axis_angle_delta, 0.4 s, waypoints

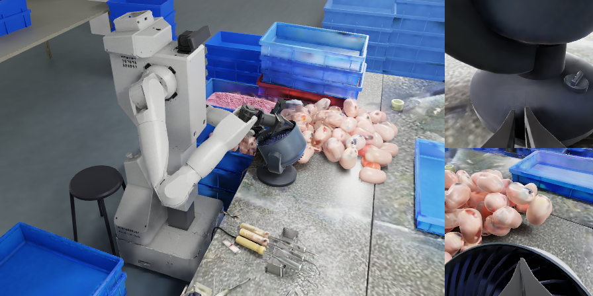R 576 -30 276, 80 48 -36, 51 -86 -1, 0. L 499 47 36, 63 -75 -21, -77 -64 -2, 9. Camera 805 -1510 1166, -28 78 -56, 94 34 0

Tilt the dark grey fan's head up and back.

right position: 1.4 -0.4 -0.6; rotation: -0.81 0.57 -0.10 1.7; gripper: 0.0
left position: -0.5 0.0 -1.7; rotation: 0.56 0.80 0.20 2.5; gripper: 1.0
